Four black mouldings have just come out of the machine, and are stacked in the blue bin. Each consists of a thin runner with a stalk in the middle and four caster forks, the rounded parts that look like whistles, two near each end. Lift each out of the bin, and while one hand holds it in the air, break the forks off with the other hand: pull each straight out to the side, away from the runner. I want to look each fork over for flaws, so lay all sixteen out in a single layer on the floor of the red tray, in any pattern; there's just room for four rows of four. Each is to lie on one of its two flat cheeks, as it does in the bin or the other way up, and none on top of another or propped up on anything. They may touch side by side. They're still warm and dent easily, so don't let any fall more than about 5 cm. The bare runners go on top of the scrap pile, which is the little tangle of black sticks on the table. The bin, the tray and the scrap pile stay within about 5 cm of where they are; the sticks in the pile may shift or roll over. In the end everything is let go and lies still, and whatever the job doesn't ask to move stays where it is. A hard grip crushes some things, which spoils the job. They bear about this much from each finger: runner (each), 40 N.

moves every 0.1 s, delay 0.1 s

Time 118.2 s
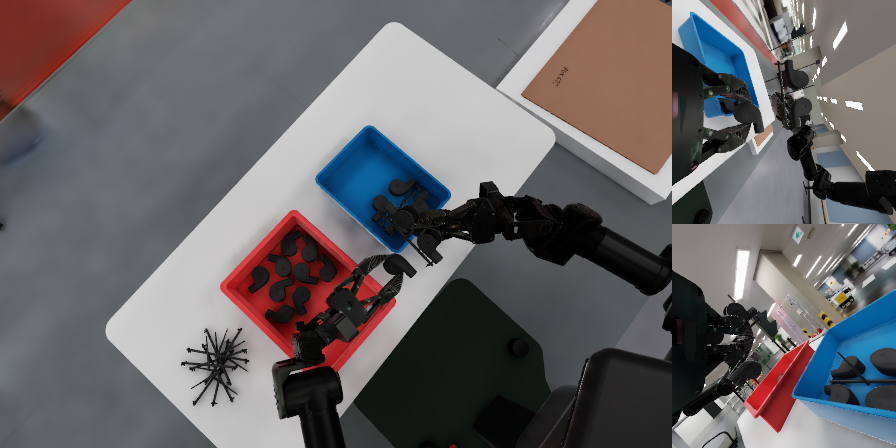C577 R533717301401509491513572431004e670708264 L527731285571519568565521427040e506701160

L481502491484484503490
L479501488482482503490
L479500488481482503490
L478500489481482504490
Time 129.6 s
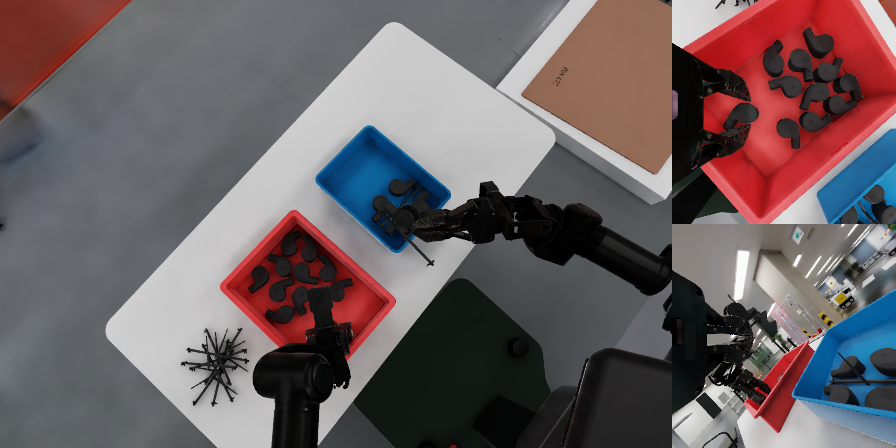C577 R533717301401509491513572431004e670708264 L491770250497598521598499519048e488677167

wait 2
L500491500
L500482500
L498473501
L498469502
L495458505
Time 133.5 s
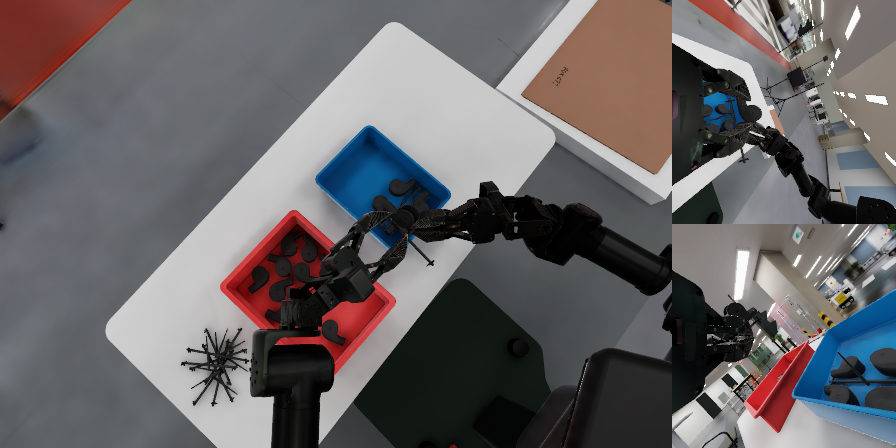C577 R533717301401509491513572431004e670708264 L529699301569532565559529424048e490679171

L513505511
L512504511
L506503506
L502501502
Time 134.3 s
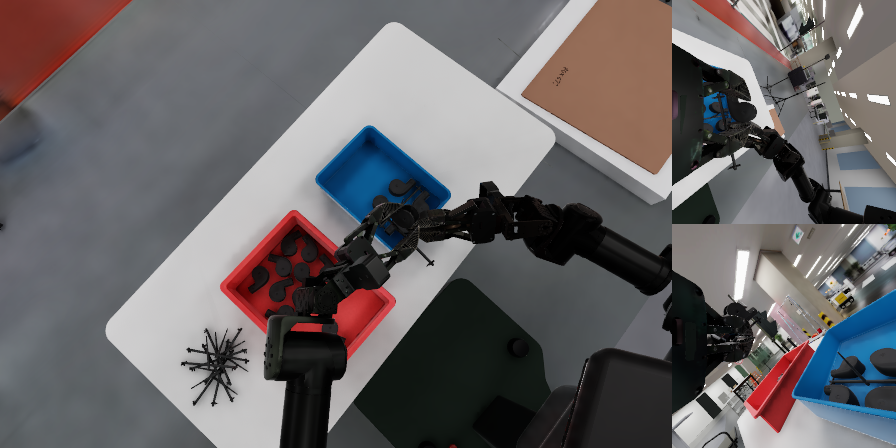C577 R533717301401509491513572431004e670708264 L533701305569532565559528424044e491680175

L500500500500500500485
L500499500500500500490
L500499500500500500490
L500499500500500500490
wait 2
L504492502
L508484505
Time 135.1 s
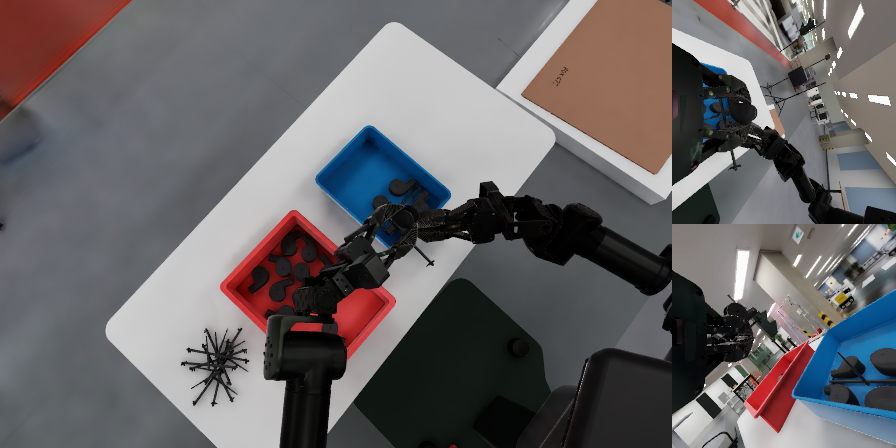C577 R533717301401509491513572431004e670708264 L533701305568532565559528424038e490680176

L510478505
L508475503
L494478491
L483479481
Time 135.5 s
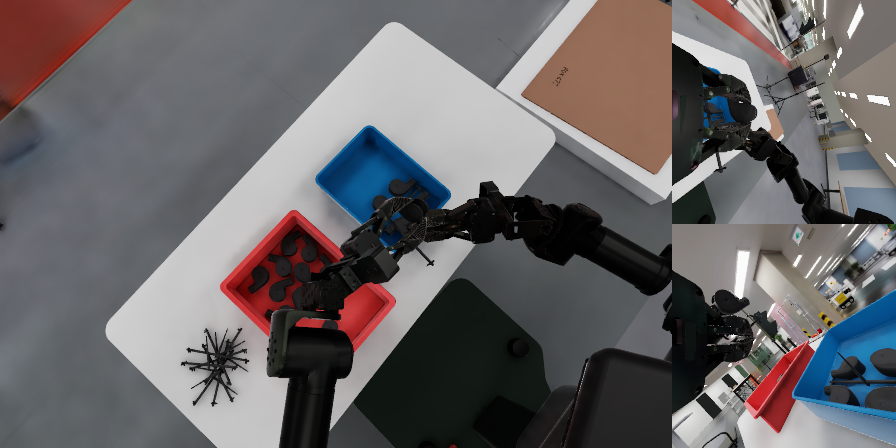C577 R533717301401509491513572431004e670708264 L536692304569532565558528424038e489676174

L470496470495497504490
L465512463489496508490
L464525460484495511490
L465534460482495513490e496486476
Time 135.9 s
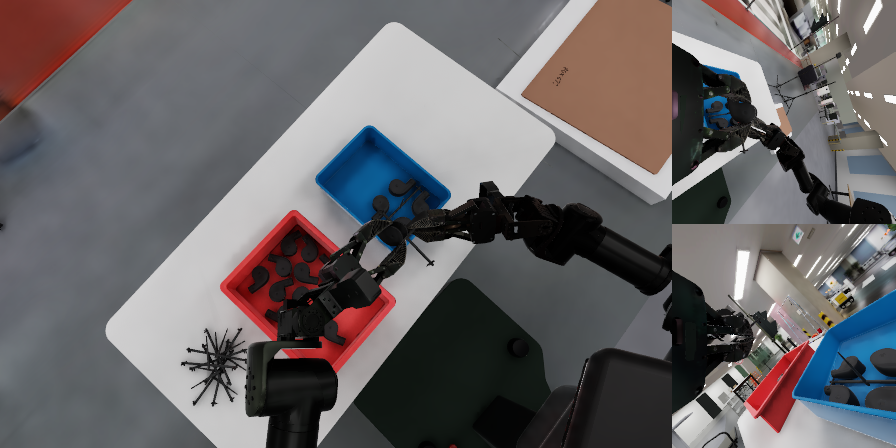C577 R533717301401509491513572431004e670708264 L522696290562548563560522423038e486670164

L466538459481495513490e498489480
L466536460482494512490
L464538459481494513490
L465539459480495513490
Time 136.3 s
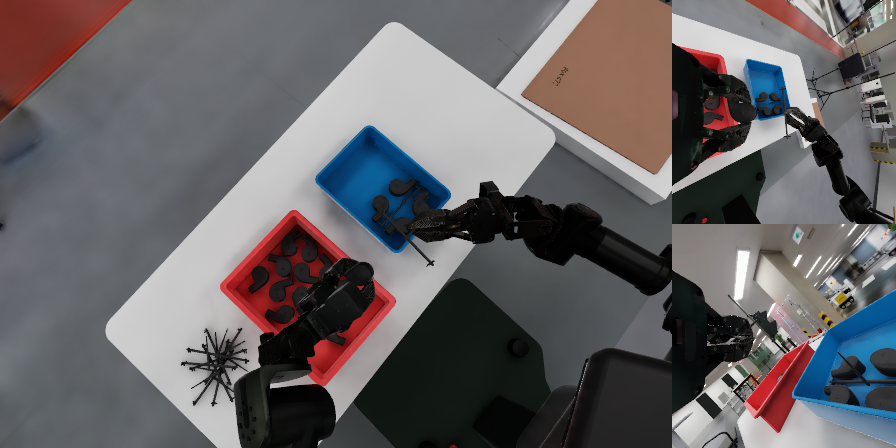C577 R533717301401509491513572431004e670708264 L507713273545574549563512423038e484665157

L465538459481495513490
L466538459481494513490
L466540458481494512490
L467540459481495512490e500502503
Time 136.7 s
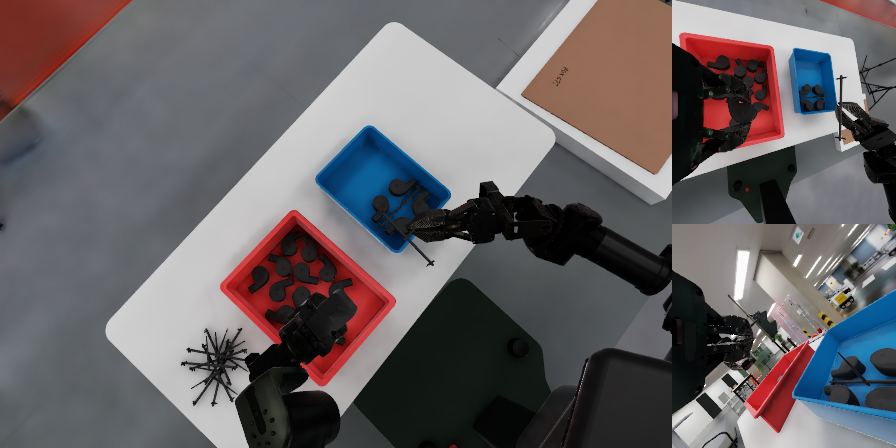C577 R533717301401509491513572431004e670708264 L492729256526592529568504427038e484662155

L474548462485496509490e502511499
L486556468490497505490
L494559471494498502490
L499555477
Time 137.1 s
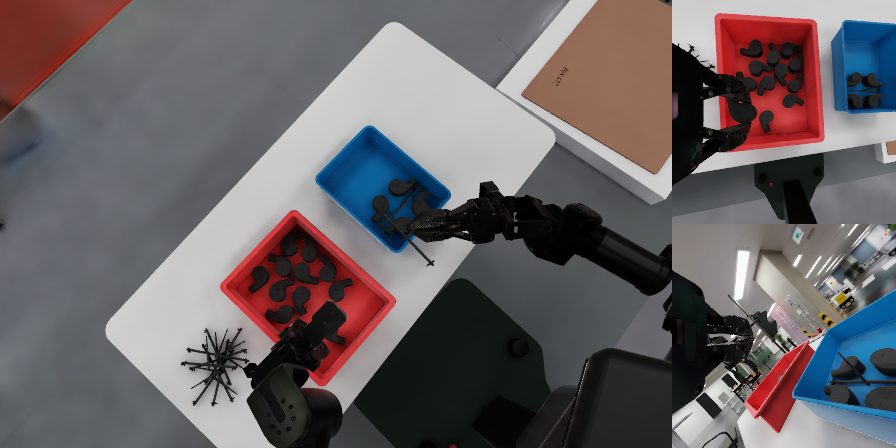C577 R533717301401509491513572431004e670708264 L483749243515598516571501429038e485665154

L501544485
L501536491
L501526497
L501522497
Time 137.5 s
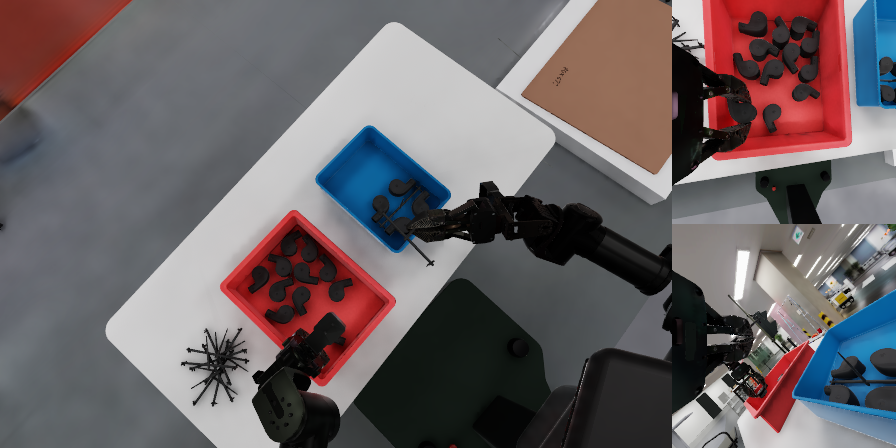C577 R533717301401509491513572431004e670708264 L483763240515598515571500430038e487670153

L501519498
L501519498
L501512498
L500505498
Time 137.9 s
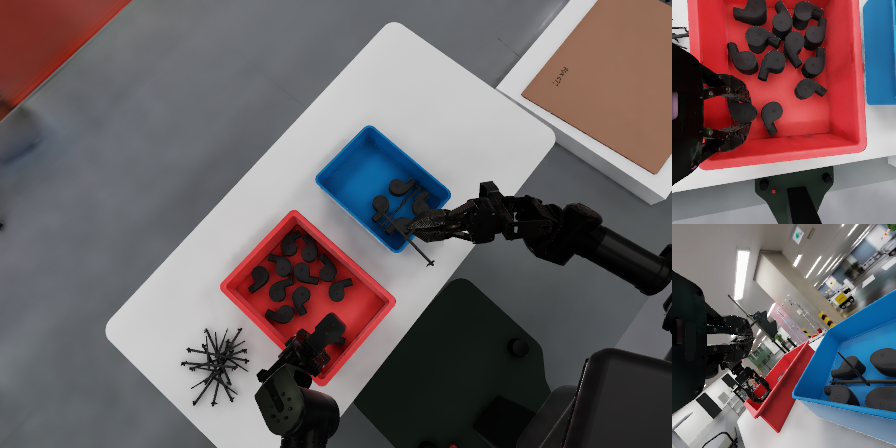C577 R533717301401509491513572431004e670708264 L484769240515598515571499430038e487673154

hold
hold
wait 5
L501501500500500500514
L501500500500500500507
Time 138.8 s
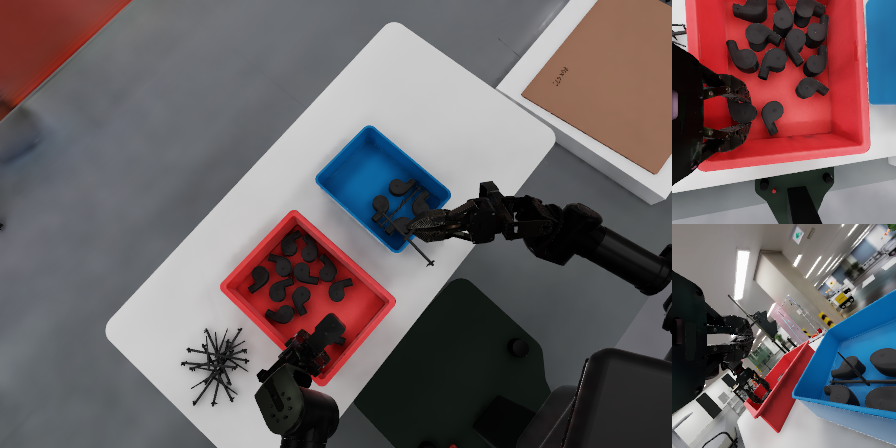C577 R533717301401509491513572431004e670708264 L483770239515598515571499430040e487673154

hold
hold
hold
hold
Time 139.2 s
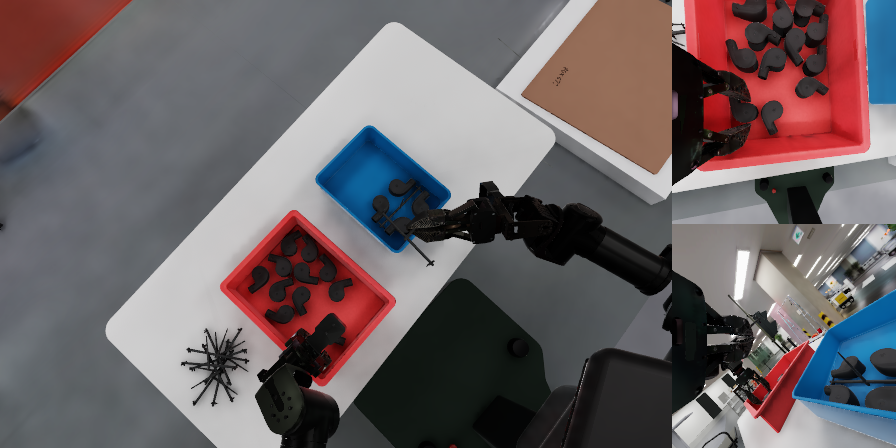C577 R533717301401509491513572431004e670708264 L484770239515598515571499430045e487672153

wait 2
L500491500
L499482500
R492502500505501498497 L498474501
R484505501510502496497 L498470502
R476502501515504496497e483511495 L499459509
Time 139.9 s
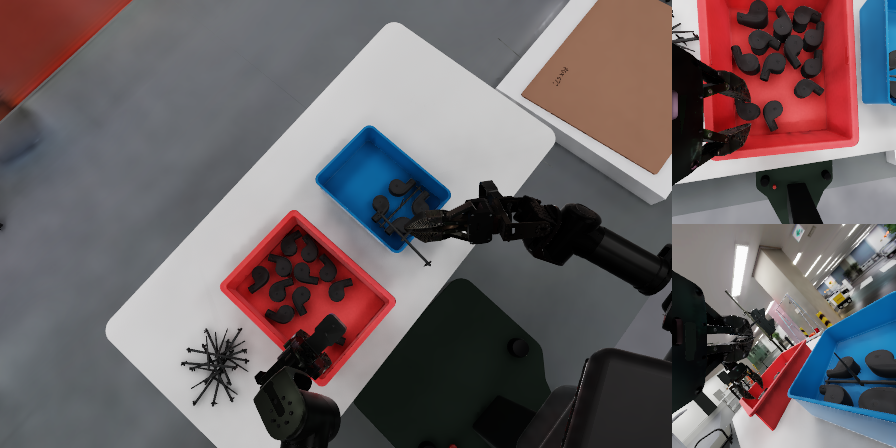C577 R530720301401514493515576437004e668709263 L484761239516598514571499430045e486669153

R471503501518505496497e479513494 L500450515
R469501499518505496497 L502443525504495498500
R469503500519504495497 L505442530506490495500
R468502499519504496497 L507459529509483492500
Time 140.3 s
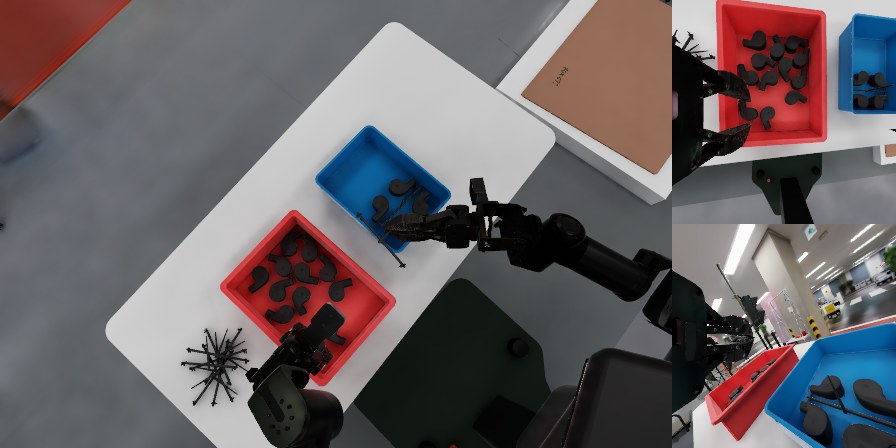C577 R519724302403523506519590460004e660714262 L486741246519597518576497436045e485666154

R468502500519505496497 L510478526511478489500e506522499
R469503498518504496497 L513491521511476487500e511533496
R470503498517504496497 L515491522511476486500
R476503499513503497497 L513490521511475487500
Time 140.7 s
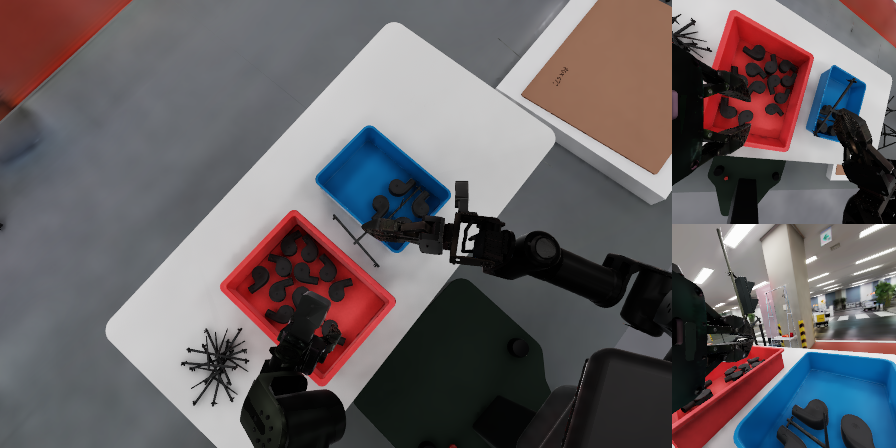C577 R509727303405527519523596482004e652717262 L489735255524590537591492460045e488673155

R481501497509502498497e487501511 L513490521512475487500
R491500500505501499497e495498514 L514490520512475486500
R496498498 L512490520512475485500
L513490520512475485500e536542507
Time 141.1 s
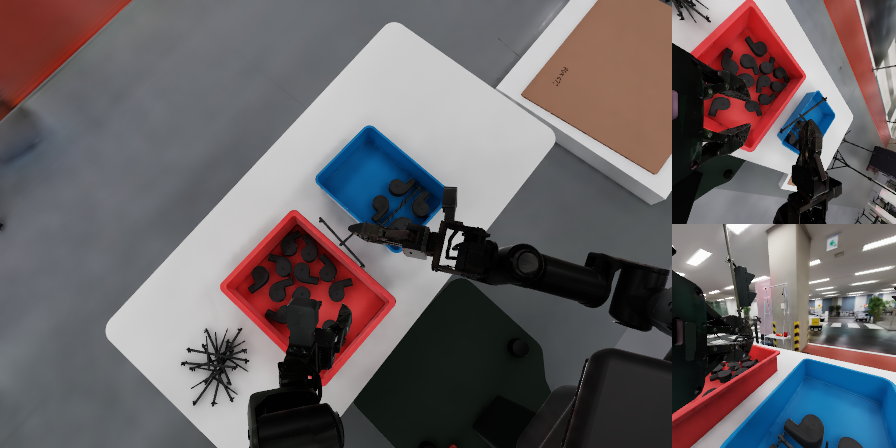C577 R503727303407527524526596493004e647717264 L496730265521576562597477496045e501695158

L509491519511474486500
L508491520511473485500
Re502498508 L511492519512472483500
Re502497509 L510495515510477486500e549528496
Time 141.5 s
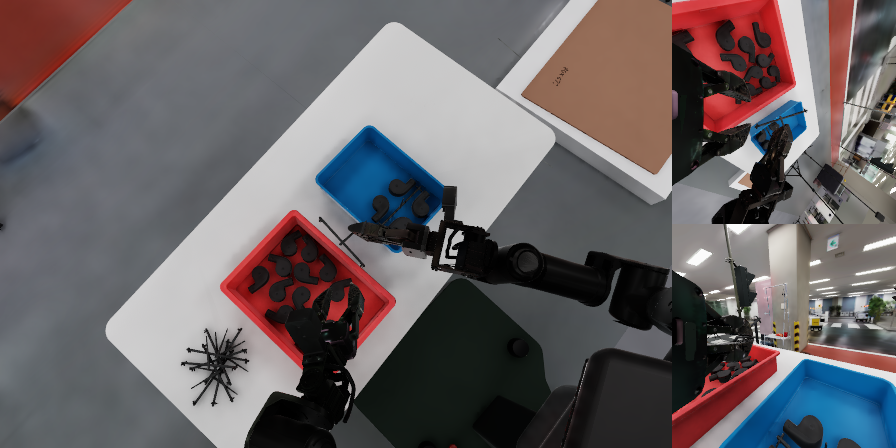C577 R503727303407527524526596492004e647717265 L500726274507562578587457525045e518710162

L510495513509481489500e534515484
L508504513504488493500
L509509516502495495500
L502505511501498498500e499500496
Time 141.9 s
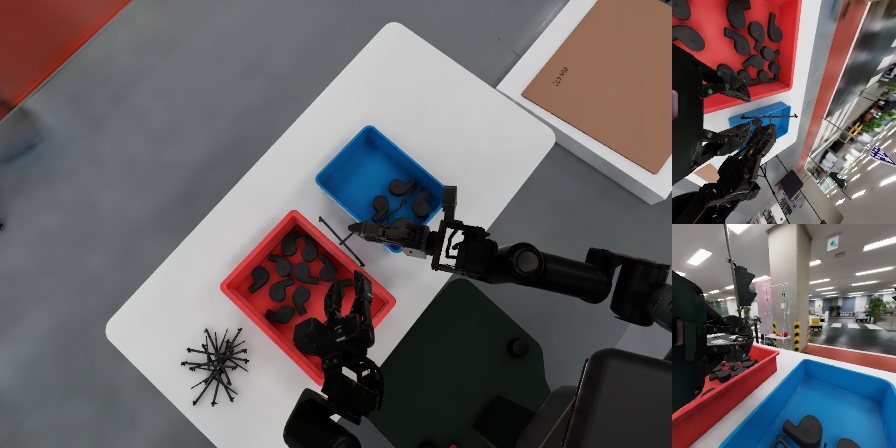C577 R503727303407527524526596493004e647717267 L502726280498554584576446537045e530716161

L502503503e495498492
L500502500
hold
hold
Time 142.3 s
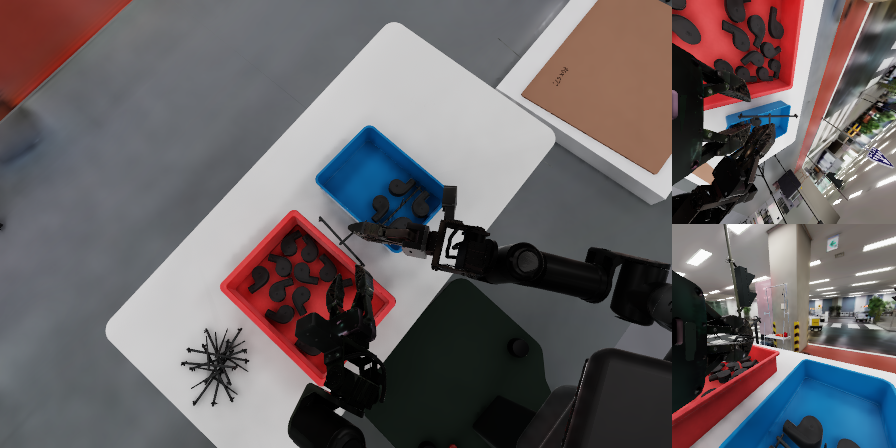C577 R503727303407527524526596493004e647717267 L503727281498554584575445537045e530716161

hold
L502503510501500500477
L505506519501500500477
L507507521500501500483e492497506
L505507520500501500494e488495504
